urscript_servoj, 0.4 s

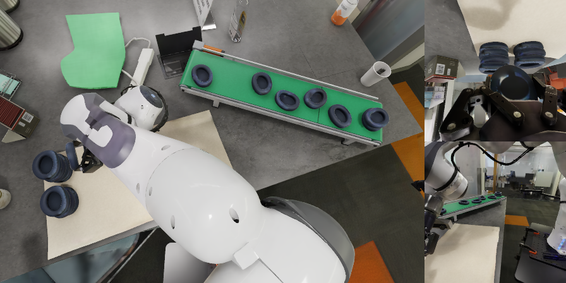R joints 22 33 18 -102 60 133 -116, 460 550 144, -28 73 -62, -94 -33 3, 78. Camera 291 202 818, 32 -9 -94, -1 -100 9
servoj([0.3899, 0.5821, 0.3210, -1.7795, 1.0480, 2.3191, -2.0312])
rq_move(31)

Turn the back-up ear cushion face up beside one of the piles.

servoj([0.4378, 0.7851, 0.3266, -1.6124, 1.0484, 2.3790, -2.0698])
rq_move(145)
